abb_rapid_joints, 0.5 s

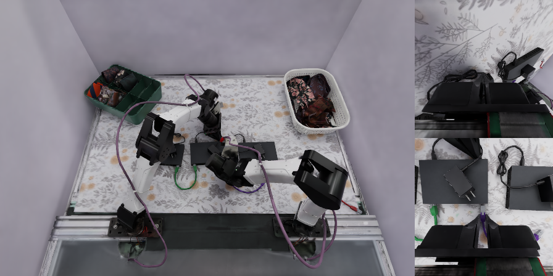R joints 62 95 48 -15 36 49, 228 -39 28, 70 6 -71, 7 -100 -1, 12. L joints -31 136 108 -46 24 -26, 377 -17 17, 2 -48 -87, -15 -87 48, 0. Camera -188 19 950, 52 2 -85, 0 -100 -2
T_ROB_R: MoveAbsJ [62.1,95.3,48.1,-15.1,35.8,49.4], vmax, fine, tool0;
T_ROB_R: g_MoveTo 11.7;
T_ROB_L: MoveAbsJ [-31.2,136.1,108.3,-45.8,23.8,-26.1], vmax, fine, tool0;
T_ROB_L: g_MoveTo 0.0;

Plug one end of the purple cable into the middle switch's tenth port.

T_ROB_R: MoveAbsJ [62.0,95.3,48.2,-15.6,35.9,49.5], vmax, fine, tool0;
T_ROB_R: g_MoveTo 0.0;
